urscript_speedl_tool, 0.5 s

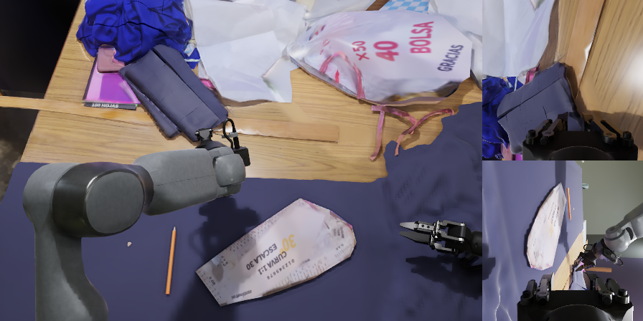R 345 875 271, -91 30 30, -29 -95 9, 49. L -100 976 558, -19 67 71, 18 74 -65, 22. Camera 1003, 0 90 44, 100 0 0

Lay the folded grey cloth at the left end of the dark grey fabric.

speedl(in_tool([0.000, 0.000, 0.000, 0.00, 0.00, 0.00]), a=5) # right
rq_move(112) # right
speedl(in_tool([-0.001, -0.001, 0.001, 0.00, 0.00, 0.00]), a=5) # left
rq_move(255) # left
